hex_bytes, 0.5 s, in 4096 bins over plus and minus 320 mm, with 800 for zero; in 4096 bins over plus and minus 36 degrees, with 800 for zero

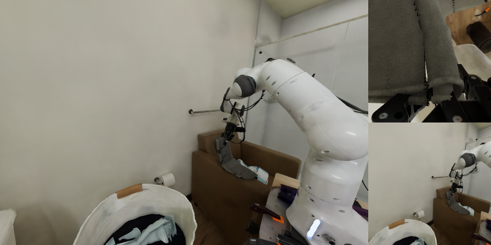R 320 370 896, -41 84 -36, 30 -24 -92, 23. Camera 446, 0 22 98, 100 -1 0

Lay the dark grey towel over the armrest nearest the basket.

8036B48F66E9839699FFF
